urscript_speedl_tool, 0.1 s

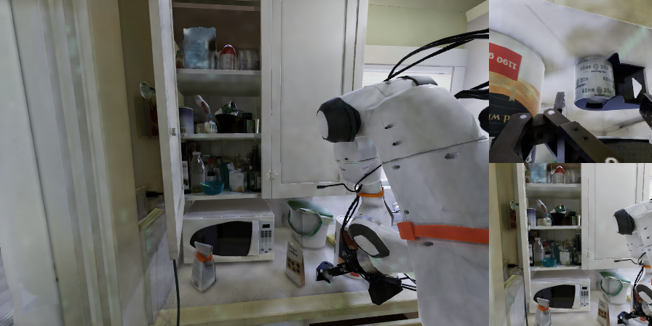R 387 528 607, -25 72 65, -94 0 -35, 73. Camera 593, 0 11 99, 100 1 0

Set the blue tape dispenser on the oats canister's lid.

speedl(in_tool([0.006, -0.001, 0.019, -0.03, -0.02, -0.01]), a=5)
rq_move(32)
